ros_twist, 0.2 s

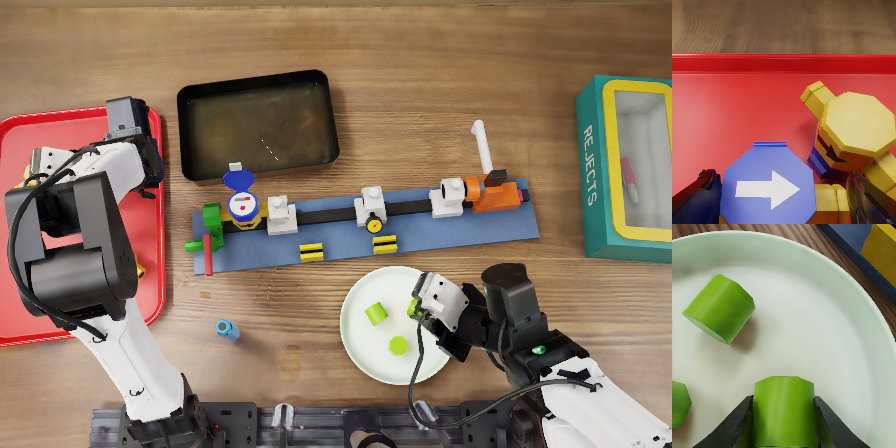R 170 -100 25, 33 62 -71, 88 -47 0, 28. L 355 471 63, -5 87 -48, 99 9 6, 60. Camera 24 35 906, 31 0 -95, -1 -100 0

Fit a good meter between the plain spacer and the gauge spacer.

right_twist: {linear: {x: 0.000, y: 0.000, z: 0.000}, angular: {x: 0.00, y: 0.00, z: 0.00}}
right_gripper: {position: 0.017}
left_twist: {linear: {x: -0.001, y: -0.001, z: 0.004}, angular: {x: 0.01, y: 0.01, z: -0.01}}
left_gripper: {position: 0.060}
